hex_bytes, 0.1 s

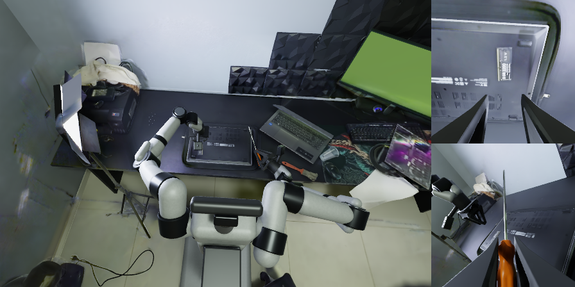R 219 1005 567, -66 3 75, 64 55 54, 19. L -73 1065 669, 0 100 2, -100 0 0, 38. Camera 1191, 1 85 52, 100 -1 0

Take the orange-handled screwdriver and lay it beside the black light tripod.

76E7F8832867898890FFF8008008008008008008FD
